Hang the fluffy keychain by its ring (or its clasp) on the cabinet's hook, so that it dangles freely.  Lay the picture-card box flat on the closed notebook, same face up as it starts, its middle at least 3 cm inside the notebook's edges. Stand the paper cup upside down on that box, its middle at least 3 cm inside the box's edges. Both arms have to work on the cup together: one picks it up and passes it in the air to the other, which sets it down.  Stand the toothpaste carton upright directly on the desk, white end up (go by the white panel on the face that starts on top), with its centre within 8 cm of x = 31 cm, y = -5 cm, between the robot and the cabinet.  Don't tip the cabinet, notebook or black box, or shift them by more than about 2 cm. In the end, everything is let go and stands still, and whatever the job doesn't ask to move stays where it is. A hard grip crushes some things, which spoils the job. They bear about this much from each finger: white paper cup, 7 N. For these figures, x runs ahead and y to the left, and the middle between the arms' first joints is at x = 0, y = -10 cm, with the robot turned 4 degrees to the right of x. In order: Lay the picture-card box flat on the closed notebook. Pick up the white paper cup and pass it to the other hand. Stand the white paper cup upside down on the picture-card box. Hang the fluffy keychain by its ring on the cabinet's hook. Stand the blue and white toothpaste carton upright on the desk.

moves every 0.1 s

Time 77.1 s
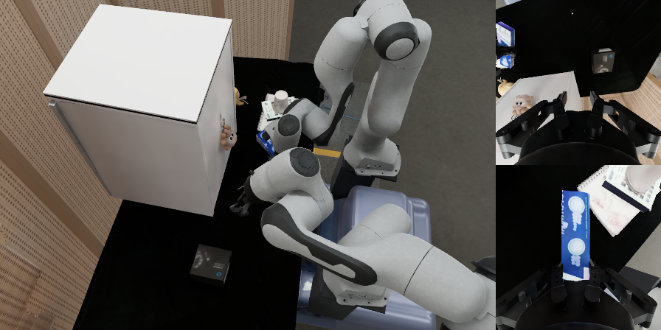C559 R531821455502597526581483556046e587664459 L489745372456588517464500407050e609690286

R502510491496501499490
R501494490492503497490
R501478488489505496490
R499468482484509494490e543491484
R497460480482510495490e551490484
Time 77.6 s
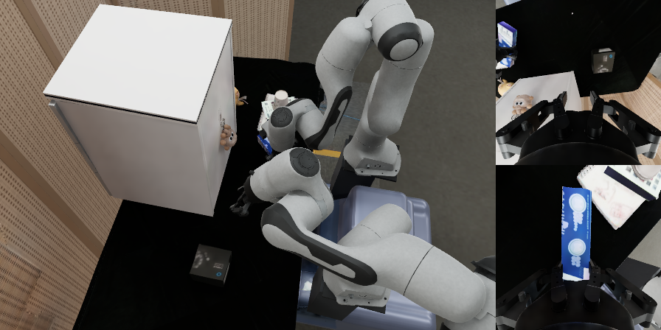C559 R530818452509599514584485552046e590663458 L489745372456588517464500407050e609690286

R496456479481511496490
R495456476480511496490
R494458475479511497490
R494462474478512496490
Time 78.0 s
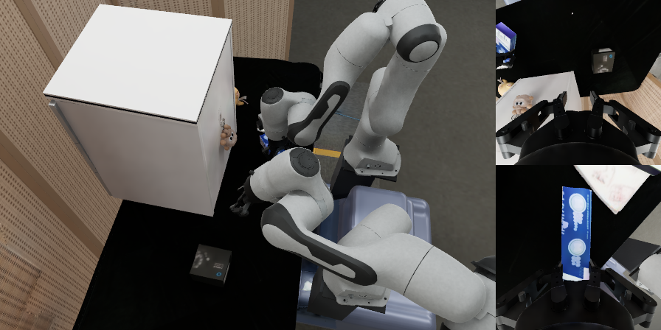C559 R528808446515599492590490542046e600661456 L489745372456588517464500407050e609690286

R494464473478512496490
R493465472477512496490
R493466470476512496490
R493467469476512497490
